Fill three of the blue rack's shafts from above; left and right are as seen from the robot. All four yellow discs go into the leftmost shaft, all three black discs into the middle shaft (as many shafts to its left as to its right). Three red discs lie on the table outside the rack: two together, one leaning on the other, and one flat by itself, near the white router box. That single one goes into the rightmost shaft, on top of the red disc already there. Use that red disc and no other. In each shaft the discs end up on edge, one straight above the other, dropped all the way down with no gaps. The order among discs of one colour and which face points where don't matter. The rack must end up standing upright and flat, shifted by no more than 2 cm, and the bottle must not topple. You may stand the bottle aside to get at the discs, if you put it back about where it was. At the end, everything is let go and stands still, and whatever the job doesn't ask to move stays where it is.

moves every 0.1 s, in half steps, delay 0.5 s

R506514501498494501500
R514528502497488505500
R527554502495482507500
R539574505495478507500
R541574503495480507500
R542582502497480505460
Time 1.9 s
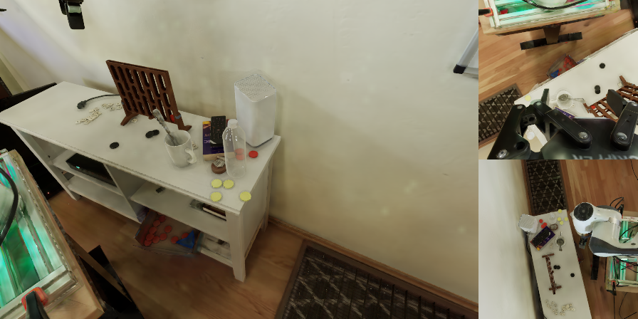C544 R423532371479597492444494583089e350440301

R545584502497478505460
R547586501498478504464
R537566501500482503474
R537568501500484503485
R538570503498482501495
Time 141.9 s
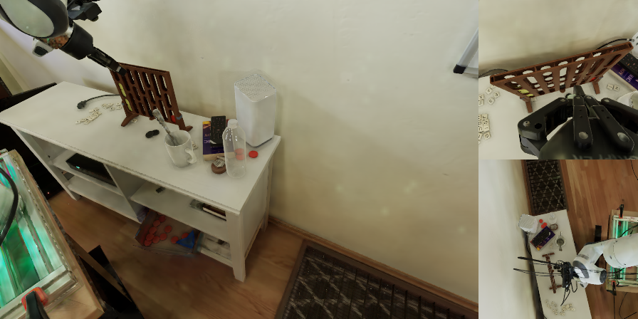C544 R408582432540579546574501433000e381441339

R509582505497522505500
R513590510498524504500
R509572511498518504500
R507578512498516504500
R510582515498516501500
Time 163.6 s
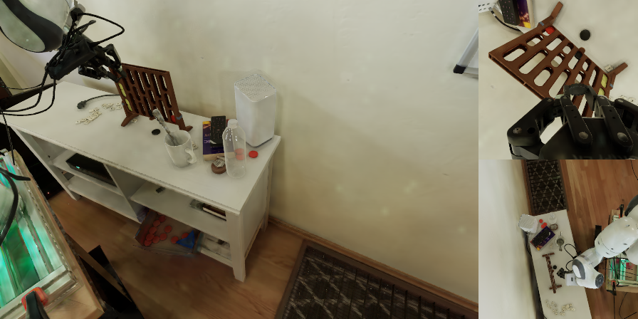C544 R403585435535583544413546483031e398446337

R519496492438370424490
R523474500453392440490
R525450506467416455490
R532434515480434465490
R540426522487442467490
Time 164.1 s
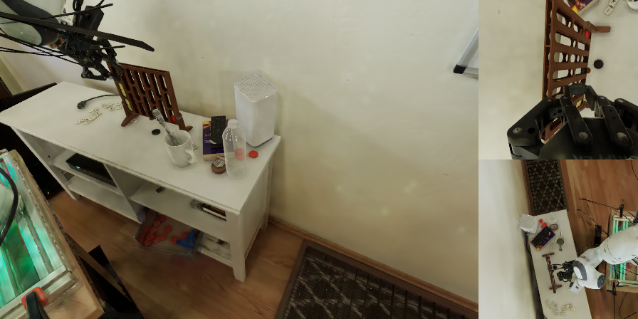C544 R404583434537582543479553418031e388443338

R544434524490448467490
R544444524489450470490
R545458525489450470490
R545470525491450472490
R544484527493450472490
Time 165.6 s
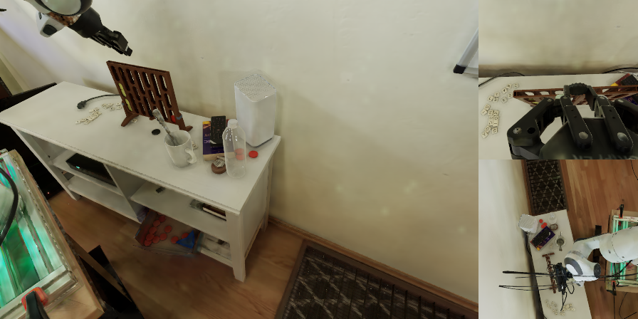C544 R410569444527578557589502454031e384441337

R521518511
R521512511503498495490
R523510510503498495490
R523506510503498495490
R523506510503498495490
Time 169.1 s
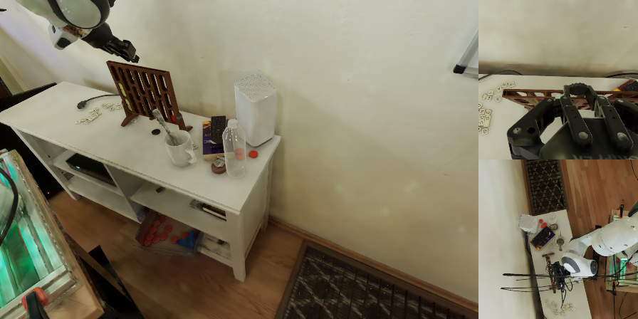C544 R412576446526576559591501459031e394445338

R502506503
R502506503
R500504503
R501504502
hold
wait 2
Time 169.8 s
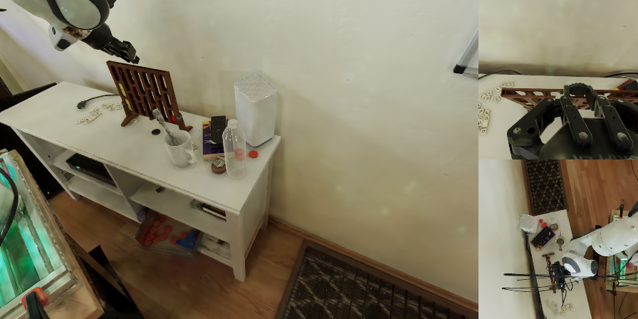C544 R412576446527576559591500458031e395445338

hold
hold
hold
hold
hold
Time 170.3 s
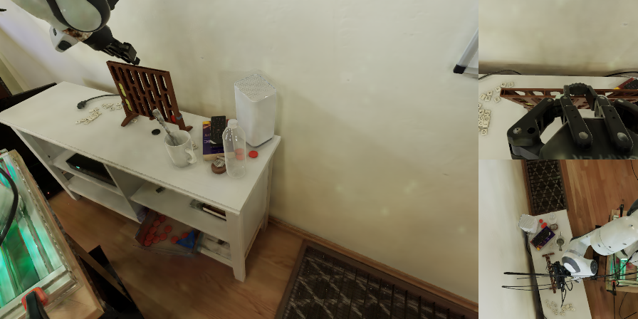C544 R412577446527576559591501458031e396446338

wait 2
R500502503
R500506503
R498510501
R498512501
R498514501
R497516500
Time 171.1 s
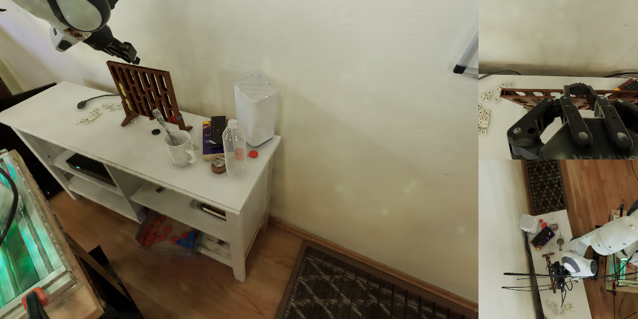C544 R413577446527576559591501458031e396446338

R497518500
R496518498
R498514497
R498512497
R498510497
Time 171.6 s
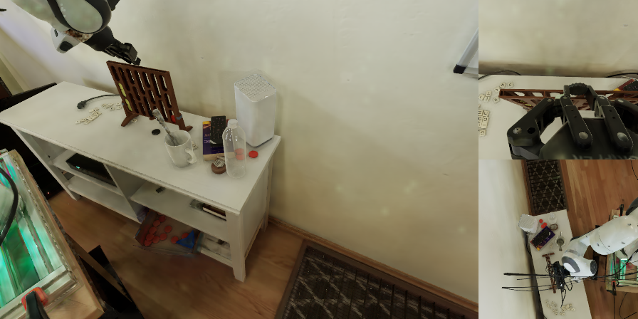C544 R413577446527576559591500458031e397446339

R499508496
R499506496
R499506496
R499506496
R498506497
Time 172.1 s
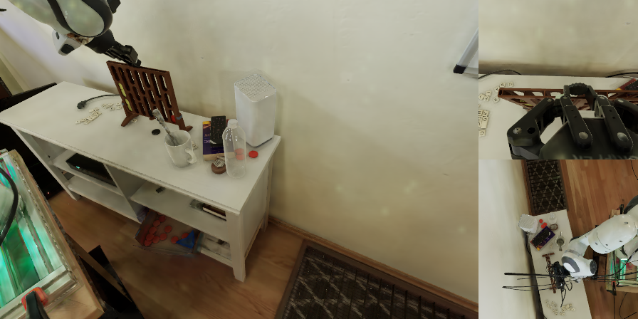C544 R413579446527576560591501459031e399447339

R499504498
hold
hold
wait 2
R499502498500502500518
R498502497500502500518
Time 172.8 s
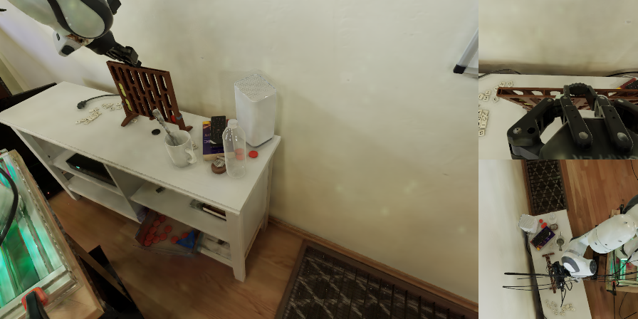C544 R413580446526576559591501459031e399448339

R498502497498502501518
R499500498498502501511
hold
hold
hold
hold
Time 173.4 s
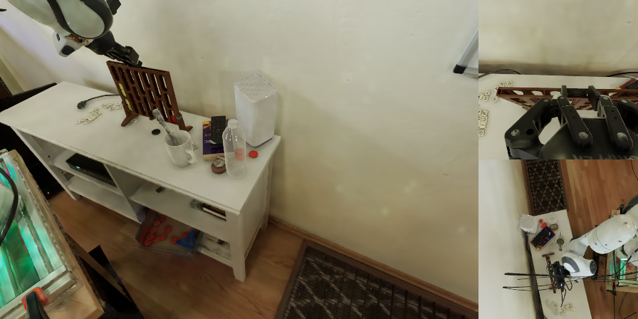C544 R412580446527576559591500459043e399448339

hold
hold
hold
R498478494497500500500
R495460491493502498500
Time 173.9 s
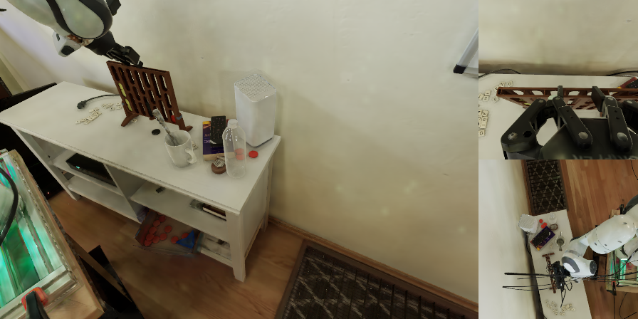C544 R412580446527576559591501458049e399448339

R493448485495512504500
R492442481498522507500
R489450470501532512500
R488464459502540516500
R486484450503544520500
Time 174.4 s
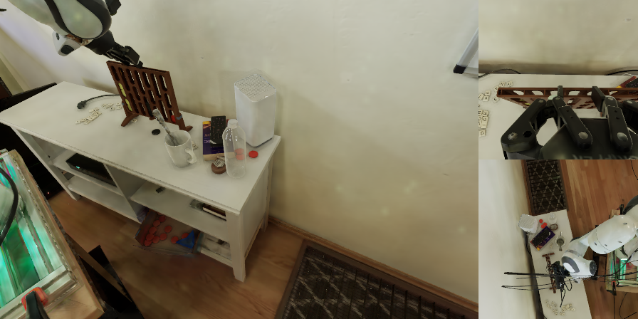C544 R412580446527577558590501457049e398447339

R483498447505548522500
R482516445506550521500
R479528448508550519500
R485524461521576537500
R491514476535600551500
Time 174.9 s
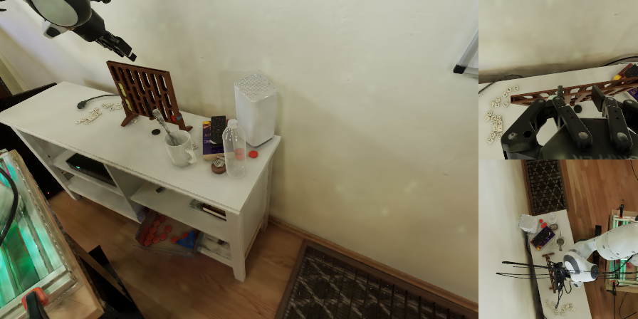C544 R410573444528580553582509443049e387442338

R499504488543616561500
R502500493533590545500
R503498495536596548500
R505500493541606555500
R505500493546618561500
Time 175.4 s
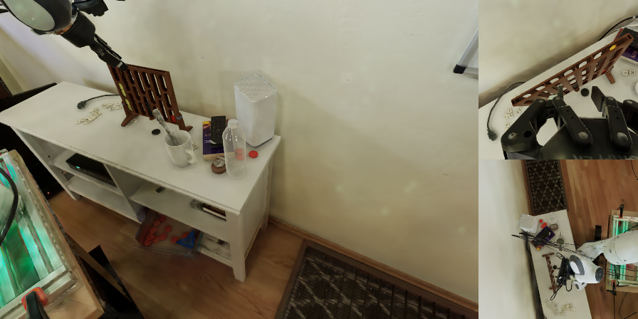C544 R407576436531583547553527419049e380441337

R507500492536592546500
R505500493536596548500
R505500493541606555500
R500520484534596547500
R496540475526580533500
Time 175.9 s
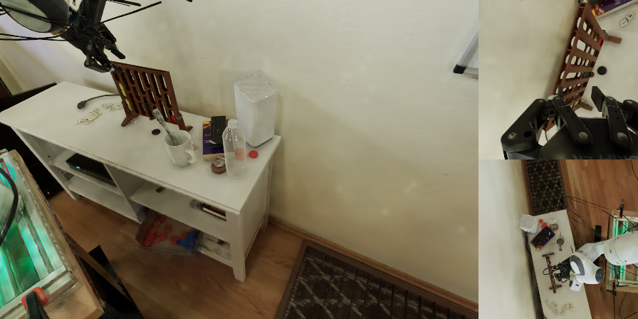C544 R407576436531583547482554418049e380440337

R492562471520566525500
R489578473516556520500
R487588480518552519500e598536527
R484596490519550521500e617550535
R485600497520548520500
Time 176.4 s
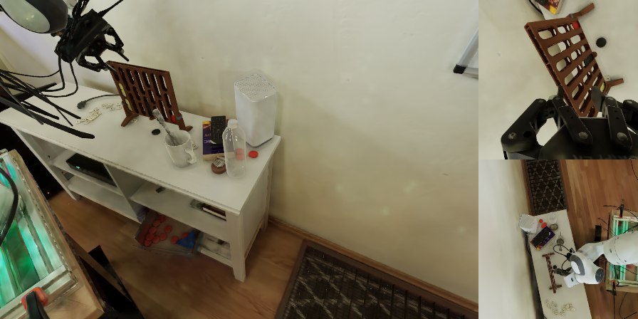C544 R407577434532583546424552461049e381441337

R486604501522548518500
R488604504525546519500
R488604507526546520500
R491600512528546519500
R494596518529546518500
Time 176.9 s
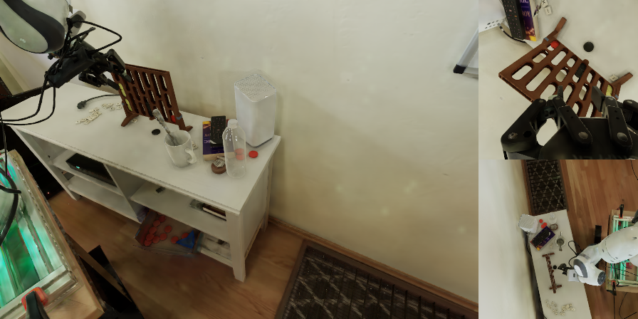C544 R407590428539582541410544498049e391445340

R495588527532546518500
R495584529534546517500
R498578532535546516500
R499574531537544514500
R502570534538544513500
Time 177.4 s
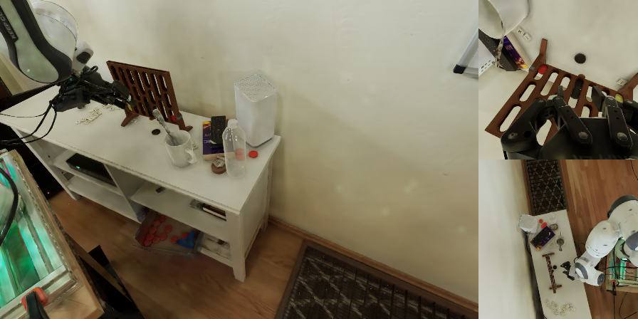C544 R406607425545581538411535531049e409457347

R502566534540544515500
R504564538537540511500
R505558539533534510500
R507552538529528508500
R503536536522520505500
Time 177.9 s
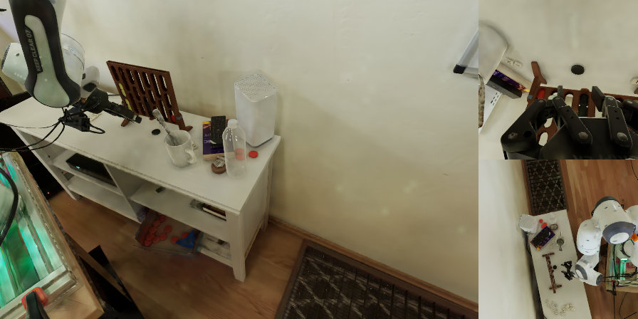C544 R407622425550578538423520560049e422473354

R504526535518512504500
R506518536514506502500
R509512537511504501500
R510510535511502501500
R507510535511502501500
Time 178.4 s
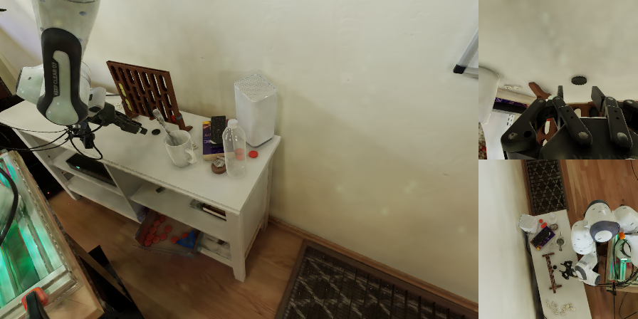C544 R408633427555574539437506578049e429487358

R506512533511500501500
R503512533510500503500
R499508531510500503500
R498504530510500503500
R494500528510500503500
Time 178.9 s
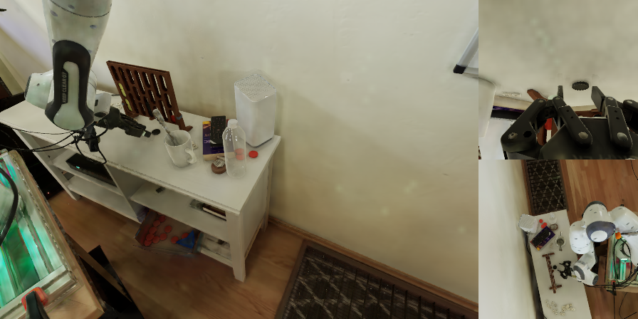C544 R411637428556573539440503580049e431493359

R493500526510500503500
R494498525510500503500
R494498525508500501500
R496498521507500502500
R497500515
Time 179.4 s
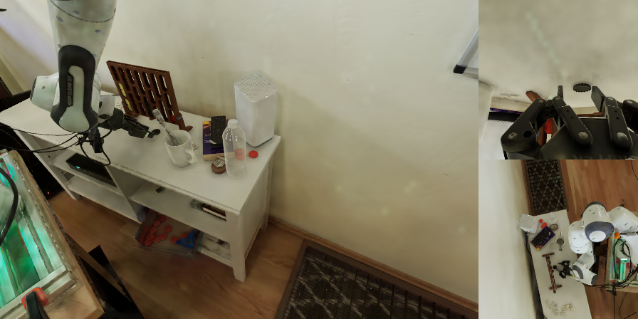C544 R412639430557573539441503580049e431494359

R496498508
R497498505
R497498502
R498496501
hold
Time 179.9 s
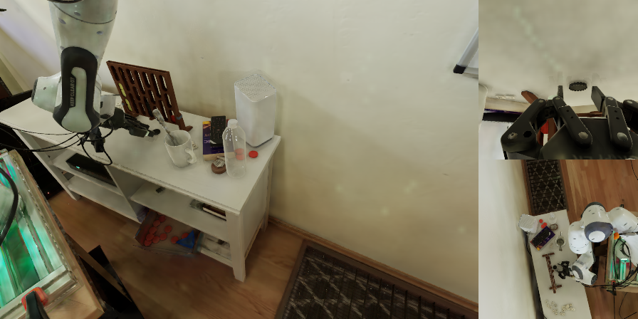C544 R412639432556572541440501580049e431495360

hold
hold
hold
hold
hold
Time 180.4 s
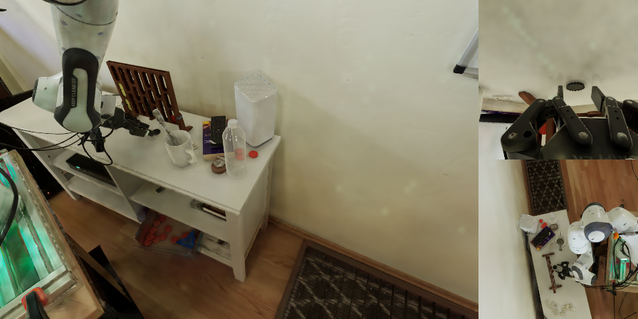C544 R411639433556572542440500580049e431496360

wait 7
R505504503
R511508507
R516512510
R516512510
R517514512
R517518512
R516520510
R516524510
R514524512
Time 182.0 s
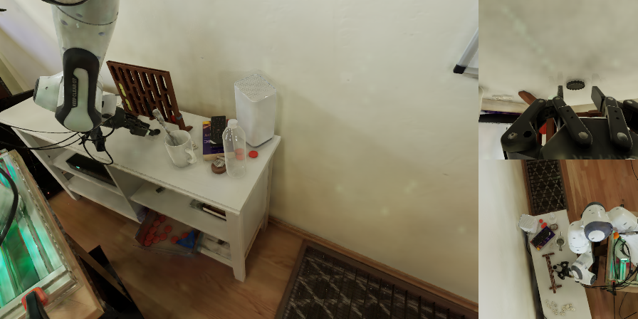C544 R412639433556572542441499581049e431496359

R510524510e496514514
R507522509e496512514
R505520506
R503518508
R501516507
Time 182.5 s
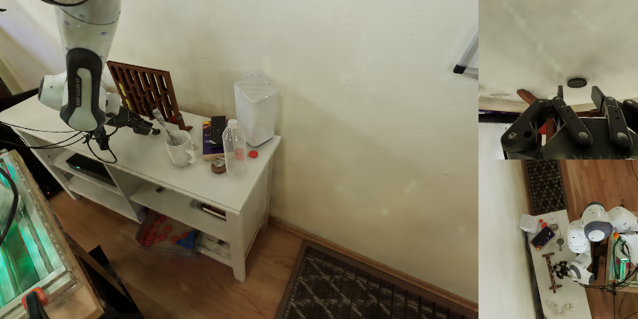C544 R415639435556572542441499581049e432496359

R501516507
R501514507
R499510506
R501506504
hold
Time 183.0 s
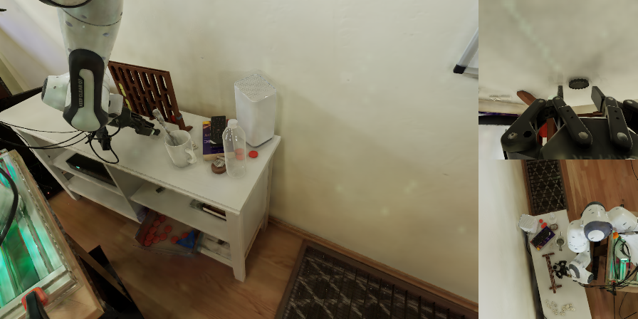C544 R416640435556572541441499581049e432497359

hold
hold
R500498497
R500498497
R500498497500500500460
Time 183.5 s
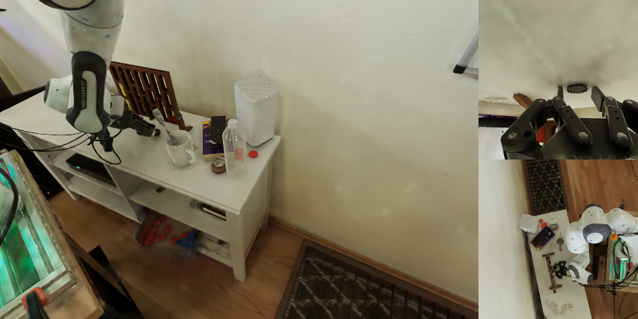C544 R416642436556572542440500580049e431498361

R500498497500500500460
R499498496500500500460
R498500497498500501465
R496500495498500501469
R496500495498500501469
R496500495498500501469
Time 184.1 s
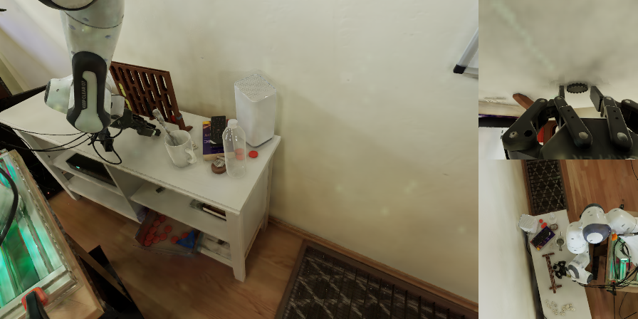C544 R416642437556572542440500580040e431498361

R496500495
R496500495
R496500495
R496500495
R496500495
R496500495
R498500494
R498500494
R499500496
R499500496
R499500496
R499500496
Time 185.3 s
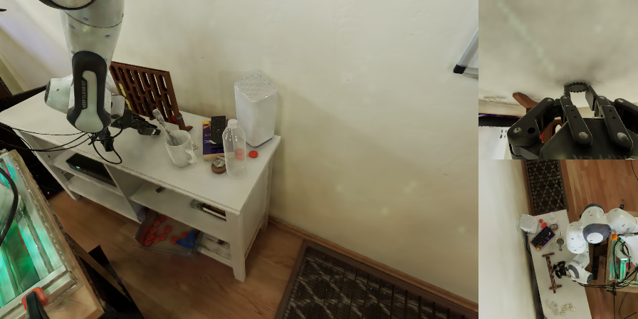C544 R416642437556572542440500580031e431498361

R489492489498498501490
R481484482494496502490
R472470474488488501490
R469458471483482498490
R473438473477472493490
R480422478474466487490
R488406481473460485490
R493398485474456483490
R500390487474454483490
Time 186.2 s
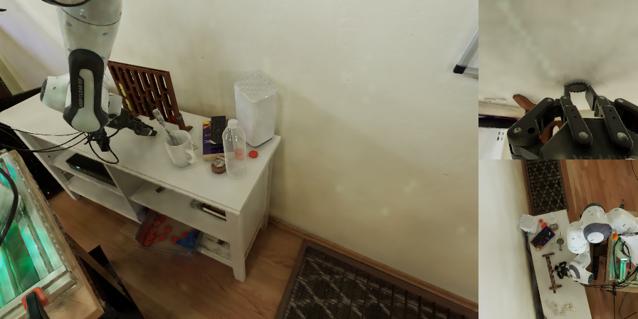C544 R412641434552575541437502577031e431496361

R504386486475454481490
R508380491477454480490
R511376491478454479490
R515372493478452479490
R516368495480452478490
